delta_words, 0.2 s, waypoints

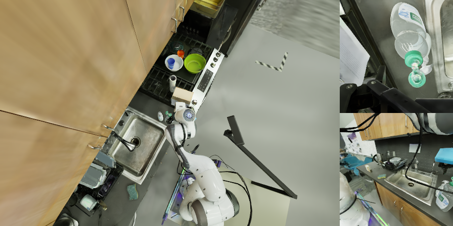R 18 1065 279, -24 94 24, -71 0 -70, 89. Camera 1466, 0 96 27, 100 0 0

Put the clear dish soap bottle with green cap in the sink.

R up 3 away 15 ccw 1
